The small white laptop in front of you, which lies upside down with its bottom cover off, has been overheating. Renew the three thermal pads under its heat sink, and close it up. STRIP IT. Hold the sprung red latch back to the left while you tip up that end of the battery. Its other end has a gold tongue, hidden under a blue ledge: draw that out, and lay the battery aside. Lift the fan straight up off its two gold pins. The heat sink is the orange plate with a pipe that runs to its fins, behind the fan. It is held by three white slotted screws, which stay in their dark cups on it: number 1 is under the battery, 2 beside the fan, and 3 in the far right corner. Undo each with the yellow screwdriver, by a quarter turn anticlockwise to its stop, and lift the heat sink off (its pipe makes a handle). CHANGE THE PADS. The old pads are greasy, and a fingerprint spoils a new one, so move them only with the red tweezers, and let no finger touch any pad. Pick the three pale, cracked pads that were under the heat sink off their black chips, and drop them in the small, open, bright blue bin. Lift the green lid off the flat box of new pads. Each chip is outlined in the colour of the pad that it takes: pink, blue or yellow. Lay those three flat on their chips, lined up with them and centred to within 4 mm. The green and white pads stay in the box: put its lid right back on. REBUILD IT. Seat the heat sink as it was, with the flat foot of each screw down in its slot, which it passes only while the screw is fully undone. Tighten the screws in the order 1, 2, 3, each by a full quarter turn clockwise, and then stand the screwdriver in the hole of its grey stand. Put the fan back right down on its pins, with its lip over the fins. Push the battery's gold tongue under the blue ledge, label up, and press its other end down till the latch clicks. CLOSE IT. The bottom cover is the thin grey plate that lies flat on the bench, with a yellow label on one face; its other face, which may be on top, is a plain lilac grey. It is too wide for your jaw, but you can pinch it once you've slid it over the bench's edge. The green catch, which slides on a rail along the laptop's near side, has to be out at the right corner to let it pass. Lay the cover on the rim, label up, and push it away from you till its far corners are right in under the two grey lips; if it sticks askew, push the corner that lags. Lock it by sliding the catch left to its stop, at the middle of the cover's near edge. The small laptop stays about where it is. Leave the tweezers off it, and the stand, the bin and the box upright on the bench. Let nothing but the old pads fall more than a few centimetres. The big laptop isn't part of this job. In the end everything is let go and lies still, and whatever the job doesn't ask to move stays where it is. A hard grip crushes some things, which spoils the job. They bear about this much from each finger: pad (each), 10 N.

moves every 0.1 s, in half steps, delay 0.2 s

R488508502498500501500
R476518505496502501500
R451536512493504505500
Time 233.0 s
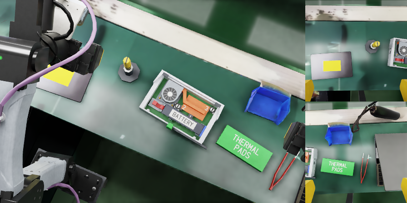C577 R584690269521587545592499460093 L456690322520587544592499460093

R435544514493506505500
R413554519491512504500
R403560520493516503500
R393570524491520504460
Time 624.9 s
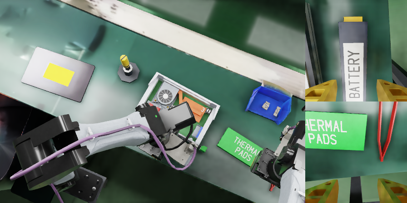C577 R572744256500600500587500451039 L506763275517598489447499415040

L503478501
L503478503
L503480503
L501488502
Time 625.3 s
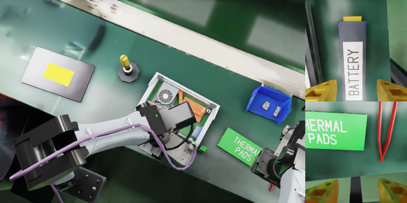C577 R572744256500600500587500451039 L507761275517598489447499415040

L498496501
hold
hold
hold
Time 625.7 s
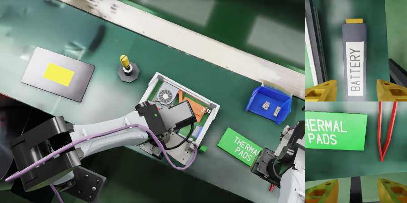C577 R572744256500600500587500452039 L507760275517598489447500415040

hold
L503510501501498497500
L503520501
L503524501
L500530500
L497534499
L495536498
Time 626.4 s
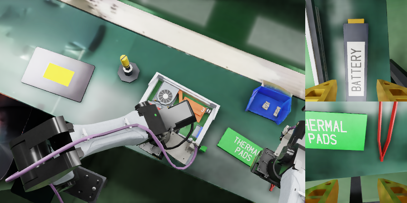C577 R572744256500600500587500452039 L507760276518598490448501415040

L495536498
L495538498
L495540498
L493540498
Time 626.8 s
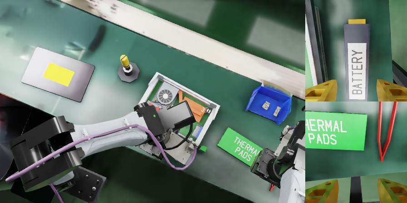C577 R572744256500600500587500452039 L507762276520598490448502415040

L492536497
L492532497
L492530497
L492528497
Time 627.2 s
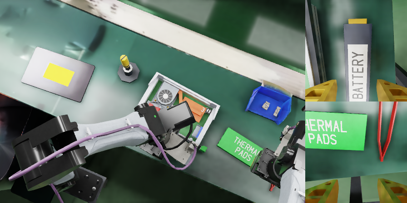C577 R572744256500600500587500452039 L508763276520598490448502415040

L490528495
L490528495
L490526495
L490526495
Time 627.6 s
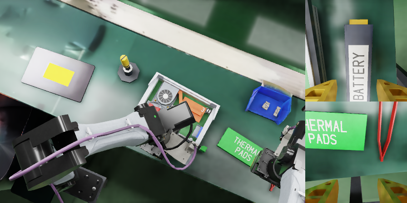C577 R572744256500600500587500452039 L508763276520597490448502415040

L492526497
L493524498
L493524498
L493524498
L493524498
L493524498
L493524498
L493524498
L493524498
L493524498
L493516498
L491506499
L491496499
L493486498
L493480498
L496472500
L500472500
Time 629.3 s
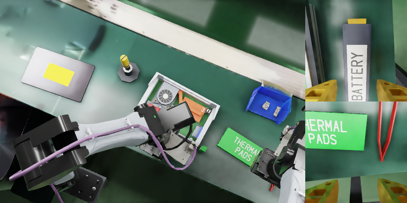C577 R572744256500600500587500452039 L507764275519598490448501415040

L503472503
L503476501
L503478501
L505478502
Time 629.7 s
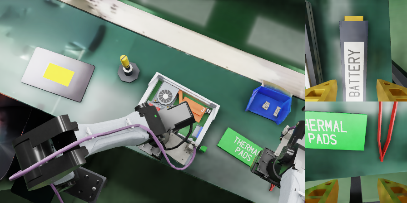C577 R572744256500600500587500452039 L506763275517598489448499415040

L505478502
L505480502
L503488501
hold
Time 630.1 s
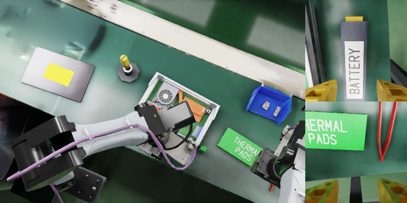C577 R572744256500600500587500452039 L507761276519598490448501415040

hold
hold
hold
hold
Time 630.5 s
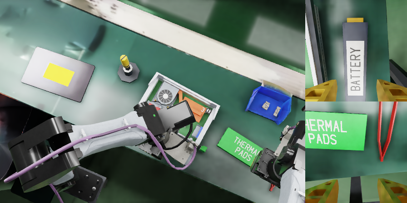C577 R572744256500600500587500452039 L506760275518598490448501415040

L502490499
L502480499
L502470499
L500464500
L497458499500496500500
L495456498498494501500
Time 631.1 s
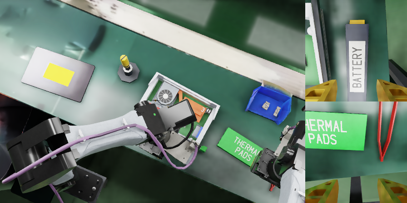C577 R572744256500600500587500452039 L507757276519598490448501414040

L495470498499476498500
L496484500500458496500
L496498501501434491500
L495508504500416489500
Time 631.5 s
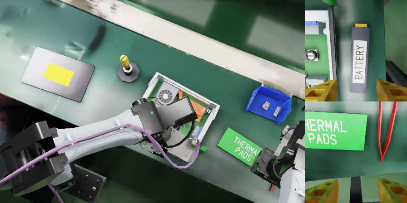C577 R572744256500600500587500452039 L508750276522597492454503411040

L500514506501404485469
L513510512503398480469
L519508516506392476484
L521508520508390476500
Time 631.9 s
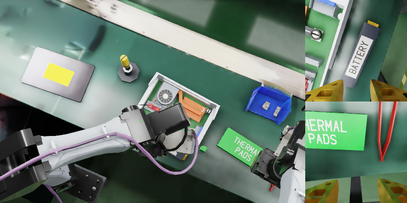C577 R572744256500600500587500452039 L505750276526597501491503400017

L519506523508392476500
L516506524510394475500
L514504525510404475500
L509506522508410477500
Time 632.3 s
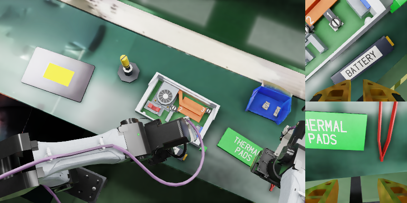C577 R572744256500600500587500452039 L507751277528594519545504411009

L506508521507422480500
L505512519509432484500
L506522517508448488500
L508528514507462491500
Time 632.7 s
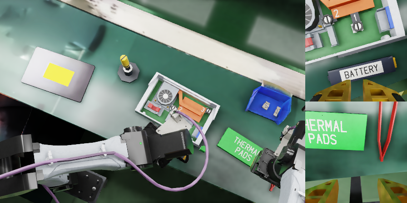C577 R572744256500600500587500452039 L507750278526592530573501432009

L509532513506476493500
L508538510507486495500
L505544507507492497500
L502548506506496500500
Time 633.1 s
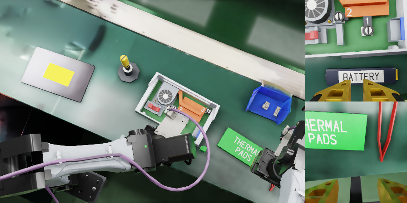C577 R572744256500600500587500452039 L508752279523591535585499447009

L504546505506498500500
L507544506507500497500
L507542506507500497500
L504538505506500498500
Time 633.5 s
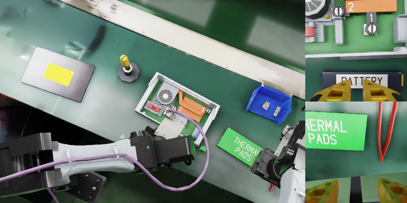C577 R572744256500600500587500452039 L507757280522591536586499448009

L506528504506500498500
L504522505506500500500
L501520504506500500500
L500520504506500500500
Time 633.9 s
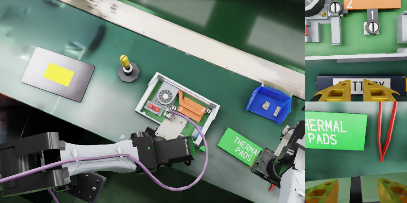C577 R572744256500600500587500452039 L508759280524590536586498448009

L500518504506500500500
L499520503507500502500
L499516503
L501508502
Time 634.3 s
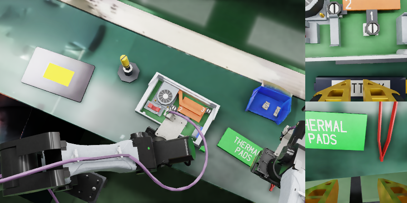C577 R572744256500600500587500452039 L508761280523590537586499448009

L501502504
hold
hold
hold
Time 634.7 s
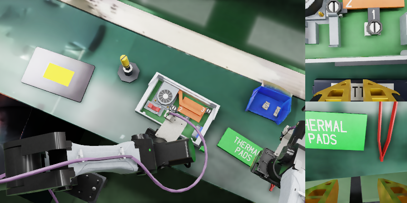C577 R572744256500600500587500452039 L508762280524589539586500448009

hold
L497502499
hold
L498504501
L499506503496500501500
L502508506
L505508507
L506510504
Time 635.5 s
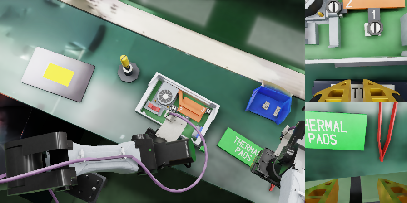C577 R572744256500600500587500452039 L508763280523589539586501448009

L506508504
L507510502
L505512502
L504512500
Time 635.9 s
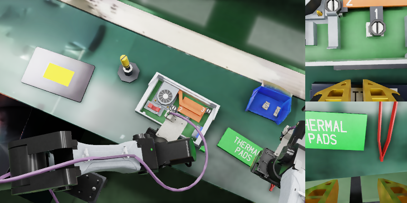C577 R572744256500600500587500452039 L508764281522589539586501449009

L504510500
L503508501
L500508500496504501500
L499506498496504501500
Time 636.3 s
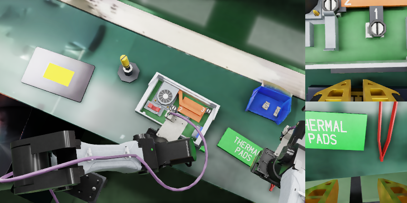C577 R572744256500600500587500452039 L509765281523589539586500449009

L497506499494504502500
L497506497494504502500
L497506497494504502500
L499504496496506501500
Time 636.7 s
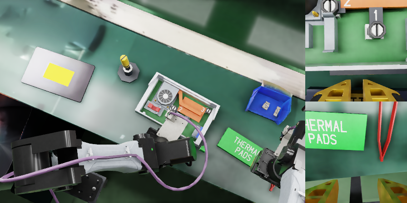C577 R572744256500600500587500452039 L509765282523589539586500450009

L500504494496506501500
L500504494
L500502494
L499502496
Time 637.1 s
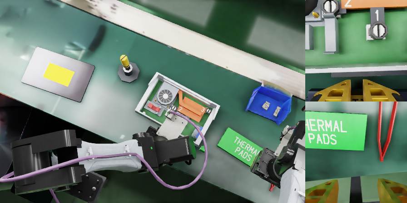C577 R572744256500600500587500452039 L509766282523589539585500448009

L499502496
hold
hold
hold
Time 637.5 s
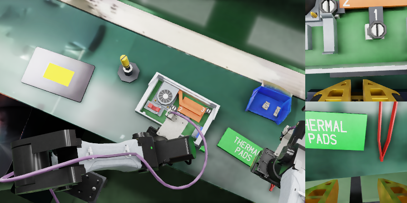C577 R572744256500600500587500452039 L509766282524589538585500447009

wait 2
L496500495
L493500492
L491500493
L490498491
L493496492
L495494493
L496494495
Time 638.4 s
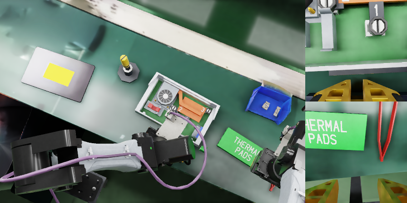C577 R572744256500600500587500452039 L509766281524590537585499447009

L495494498
L496494500
L496494501
L499494503
